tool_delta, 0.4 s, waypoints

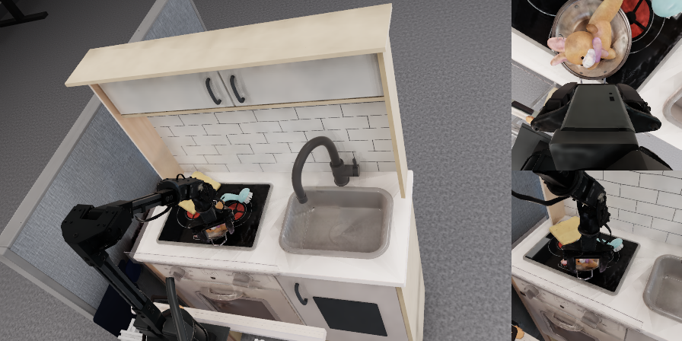R -365 789 570, -9 100 -3, 96 9 25, 49. Camera 853, -25 71 66, 95 33 0

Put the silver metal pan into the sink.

R500494524501499499501
